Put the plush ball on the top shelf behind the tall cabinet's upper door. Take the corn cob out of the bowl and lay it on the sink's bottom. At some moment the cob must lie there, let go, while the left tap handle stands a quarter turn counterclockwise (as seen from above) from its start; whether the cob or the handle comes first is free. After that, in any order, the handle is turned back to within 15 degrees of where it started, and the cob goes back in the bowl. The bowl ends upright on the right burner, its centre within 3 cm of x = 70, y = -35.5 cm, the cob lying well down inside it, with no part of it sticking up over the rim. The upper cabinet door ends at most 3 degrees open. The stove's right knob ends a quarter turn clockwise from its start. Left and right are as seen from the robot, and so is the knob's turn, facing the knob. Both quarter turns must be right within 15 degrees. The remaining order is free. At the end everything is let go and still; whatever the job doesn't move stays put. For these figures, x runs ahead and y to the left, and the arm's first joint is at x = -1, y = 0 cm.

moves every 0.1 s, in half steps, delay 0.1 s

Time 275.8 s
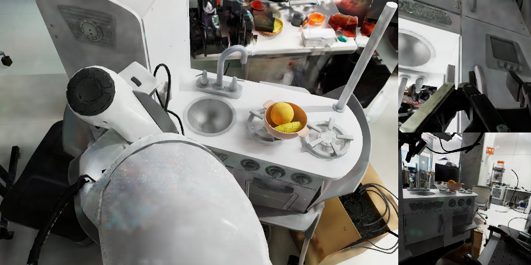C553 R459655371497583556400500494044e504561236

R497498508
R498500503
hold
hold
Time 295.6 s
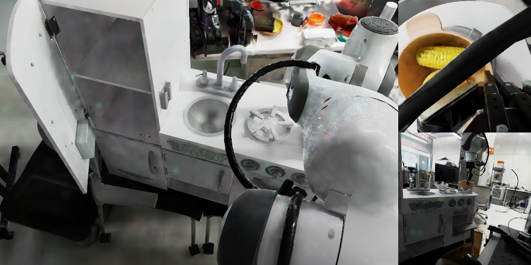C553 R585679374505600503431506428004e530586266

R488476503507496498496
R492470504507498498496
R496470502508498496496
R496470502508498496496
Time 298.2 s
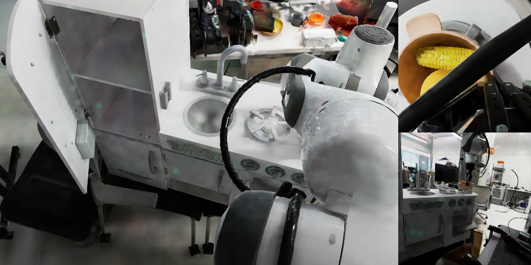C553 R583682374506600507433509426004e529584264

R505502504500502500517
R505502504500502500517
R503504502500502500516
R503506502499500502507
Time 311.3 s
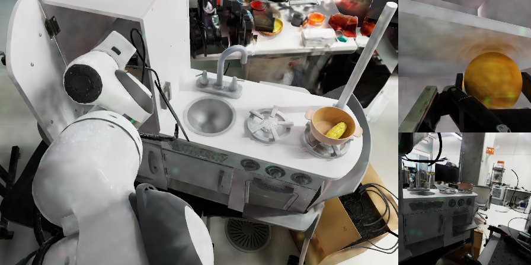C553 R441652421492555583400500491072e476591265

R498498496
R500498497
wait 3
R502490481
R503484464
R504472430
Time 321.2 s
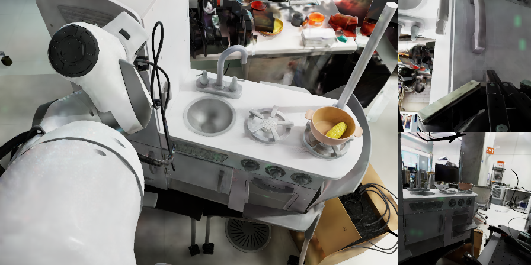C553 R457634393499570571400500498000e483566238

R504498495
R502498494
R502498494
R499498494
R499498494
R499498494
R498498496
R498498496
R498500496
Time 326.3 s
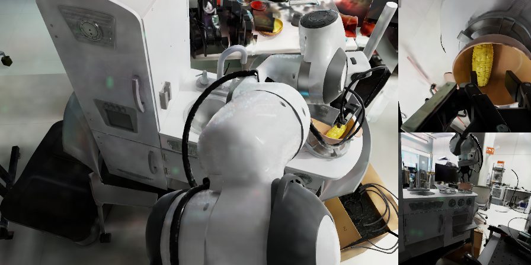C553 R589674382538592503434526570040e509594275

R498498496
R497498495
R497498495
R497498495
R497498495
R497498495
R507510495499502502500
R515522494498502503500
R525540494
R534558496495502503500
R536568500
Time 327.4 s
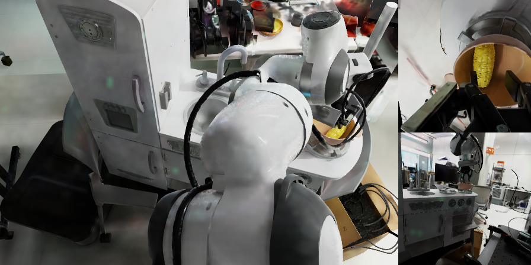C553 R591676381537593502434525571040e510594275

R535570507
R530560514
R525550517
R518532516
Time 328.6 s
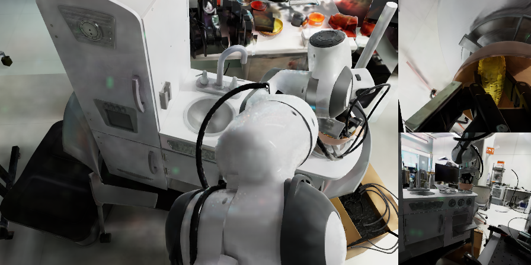C553 R596687381537593500434526571031e514601278

R500506500500500500469
R498506499
R498506496
R498506496
R498506496
R498506496
R498506496
R498506496
R498506496
R498506496
R498506496
R498506496
R498506496
R498506496
R498506496
R498506496
R498506496
R498506496
R495488496
R492472497
R488438496
R482406496
R468380498499498502490
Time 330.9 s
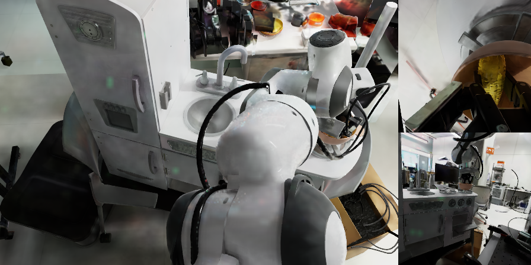C553 R596687382537593501434525571031e514601278

R457362494498494503490
R417380498498482506490
R382408504501470508490
R353442509501458511490
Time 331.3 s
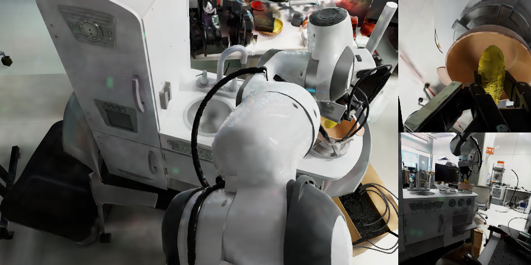C553 R590674386535593506430522568031e513596276

R335466510503452512490
R333476511506450512490
R337478509506448512490
R340476509507448513490
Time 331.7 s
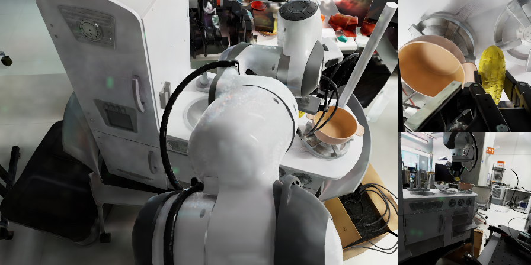C553 R570672392528595515417517553031e507590272

R342474510507448513490
R342476513509448515490
R341478515509448515490
R343496519509450515490
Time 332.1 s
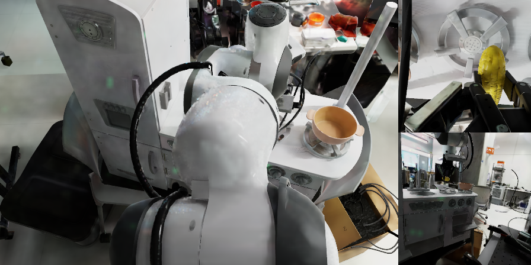C553 R542673399516595526404509527031e503586269

R347514520507452513490
R371544521507460511490
R396566522505470509490
R430592524505482504490
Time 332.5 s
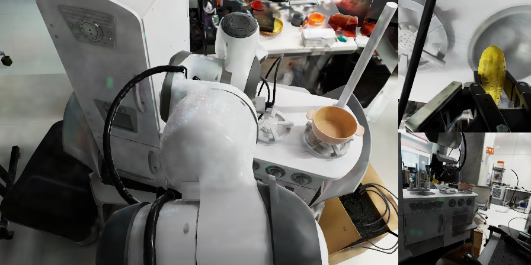C553 R519679403502595531400501504031e501586269

R451610527502490501490
R465614528503494500490
R467610532
R477580533
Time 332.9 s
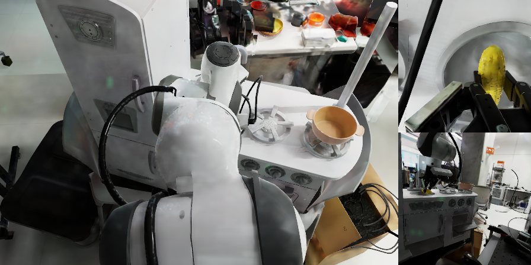C553 R510695404499595531400499499031e500593273

R486554530
R495528526
R498512522
R498496519
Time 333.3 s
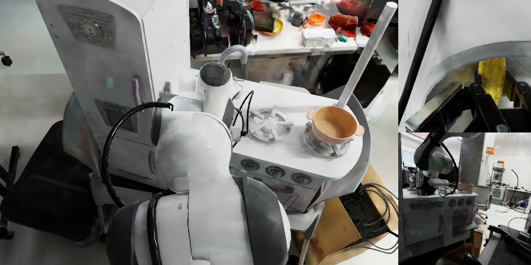C553 R507711406499595532400500498031e499602278

R497490513
R497488510
R497488508
R497486508500498500514
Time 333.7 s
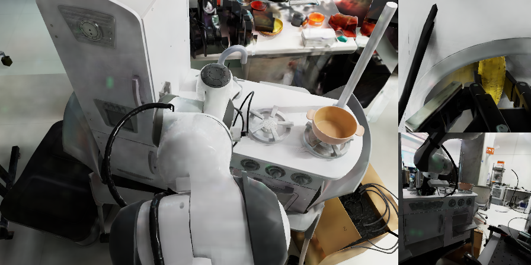C553 R508712407499595533400500499031e499604279

R498486506500498500512
R499488504500498500512
R499490502498498499506
R500494497
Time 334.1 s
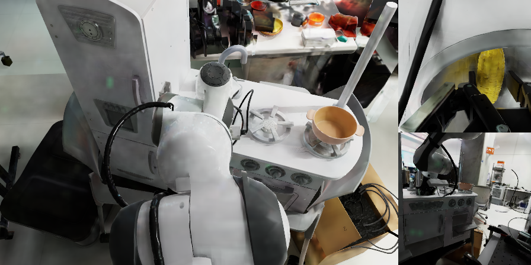C553 R507711409499594534400500498043e499604279

R501498496
R502498494
R502500494
R502498497
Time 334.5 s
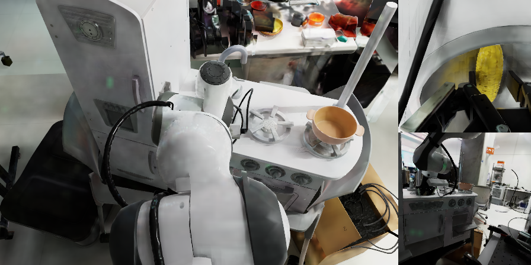C553 R507710409499594533400499497043e499604279

R502498497
R504498498
R504498498
R504498498
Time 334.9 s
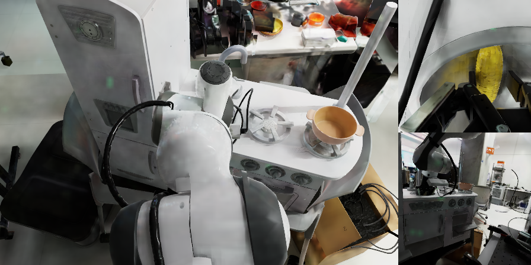C553 R507710409499595533400499497043e499604279

hold
hold
hold
hold
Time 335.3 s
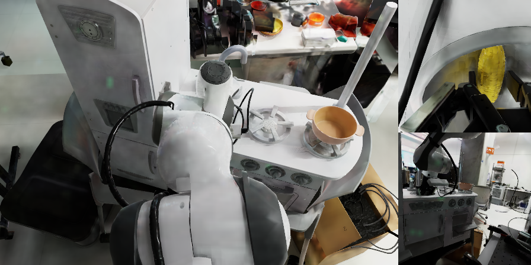C553 R507710408499595532400500497043e499604279

R498480496
R498462493
R496422492500504503500
R493390489501508508500
R491384495502522520487
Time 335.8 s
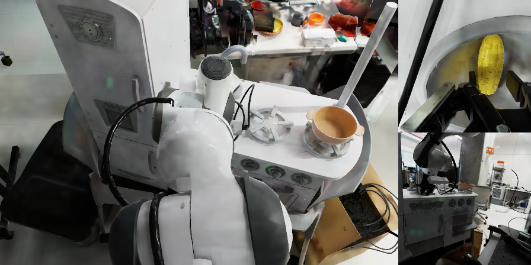C553 R508705409499594533400500497043e499601278

R487394500504534531487
R483420509505546542490
R484442518507552549500
R482460526509556553500
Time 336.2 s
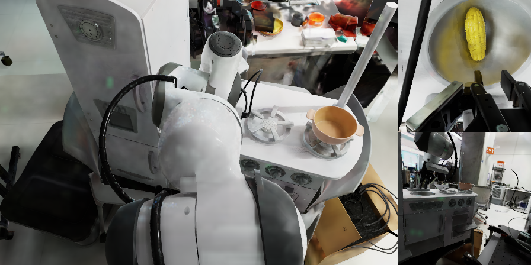C553 R506689411492593537402487512030e501595275

R478468534511558557500
R478468544514558557500
R479464550515560555500
R482464552515560555500
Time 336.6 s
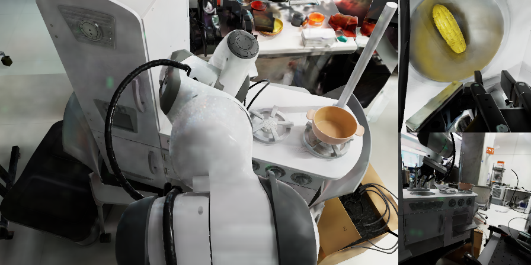C553 R504684415481589542412465533030e504594275

R484464553515562555500
R485466554515562555500
R487468556515562555500
R487482561513556551500
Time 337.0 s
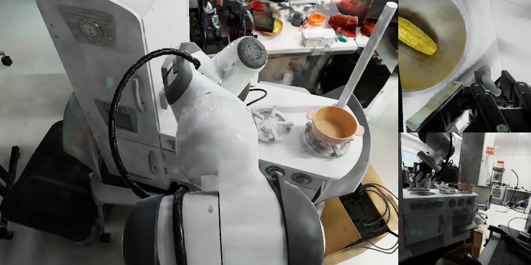C553 R501679421473580554436443552030e505594275

R486496566511552544500
R491518564508538532500
R492534562507526521500
R499532550506518512500
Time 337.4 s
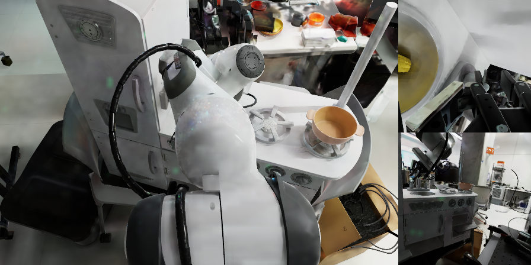C553 R498676428469571563463430561030e505597277

R505524539507514508500
R508514529505512507500
R507506523506510505500
R508502519506510505500
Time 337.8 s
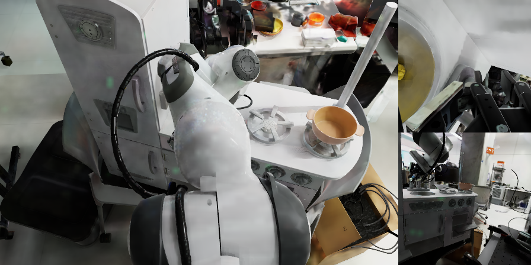C553 R497679431470570564466429562030e505602279

R508504516503510505500
R509506512503508505500
R505506509502506504500
R503504505
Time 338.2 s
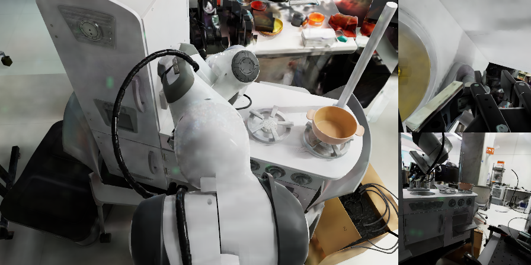C553 R498679433471569567470427562030e505604280

hold
hold
R497496498
R498498496
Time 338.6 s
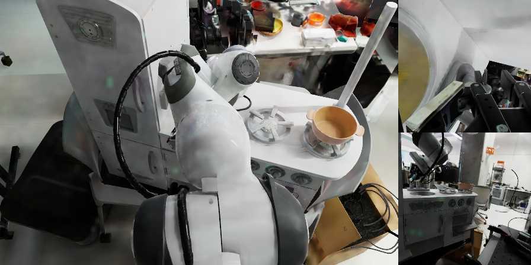C553 R498680434471568567471427562030e505605280

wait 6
R498508503
R494516511
R490526520
R485534529
R482538536
R480538538
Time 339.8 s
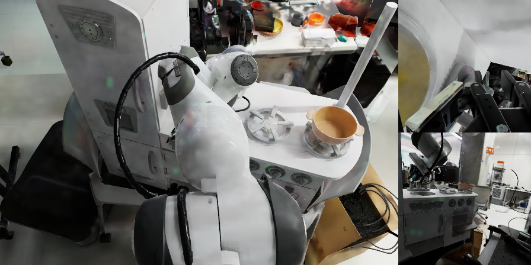C553 R497682435471568567472427562030e505608281

R485530532
R489520524
R494516513498500499494
R499514504496504502494
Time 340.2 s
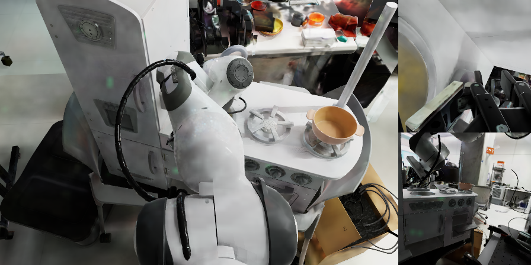C553 R496686438471567568473426562029e505613283

R501512498498498496493
R504512495503492490500
R508510493507482478500
R511510489511476470500
